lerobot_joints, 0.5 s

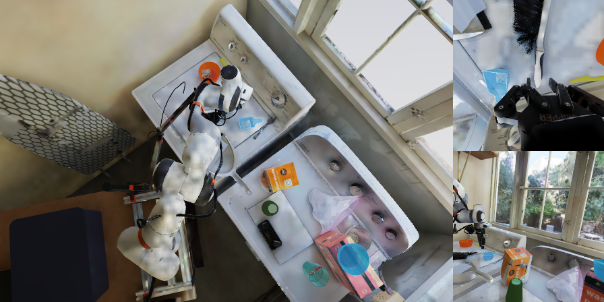R joints 46 50 12 -69 -19 123 55, 480 620 70, 14 2 -99, -12 99 0, 50. Camera 320 123 1345, 4 19 -98, 98 -20 1
{"j1.pos": 45.8, "j2.pos": 50.4, "j3.pos": 12.0, "j4.pos": -68.5, "j5.pos": -18.8, "j6.pos": 122.5, "j7.pos": 55.1, "grip.pos": 60}

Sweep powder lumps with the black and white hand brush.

{"j1.pos": 45.9, "j2.pos": 51.3, "j3.pos": 11.8, "j4.pos": -67.3, "j5.pos": -18.7, "j6.pos": 122.3, "j7.pos": 54.8, "grip.pos": 59}
